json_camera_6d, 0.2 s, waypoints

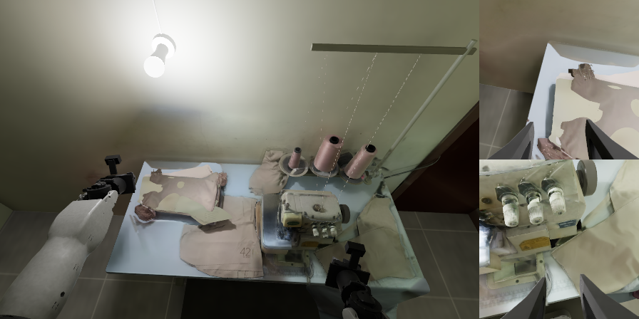R 303 312 723, 16 -12 98, 97 19 -13, 29. L -424 75 895, -9 -16 98, 99 -11 7, 44. Base. Camera 982, 0 -60 -80
{"right": {"position": [0.303, 0.312, 0.723], "rotation": [0.173, -0.973, -0.152, 0.972, 0.193, -0.135], "gripper": 0.029}, "left": {"position": [-0.424, 0.075, 0.895], "rotation": [-0.101, -0.981, -0.168, 0.991, -0.114, 0.067], "gripper": 0.044}, "base": [0.000, 0.000, 0.000]}

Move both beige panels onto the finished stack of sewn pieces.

{"right": {"position": [0.303, 0.312, 0.723], "rotation": [0.172, -0.973, -0.152, 0.972, 0.193, -0.135], "gripper": 0.030}, "left": {"position": [-0.433, 0.079, 0.876], "rotation": [-0.101, -0.981, -0.165, 0.990, -0.115, 0.079], "gripper": 0.045}, "base": [0.000, 0.000, 0.000]}
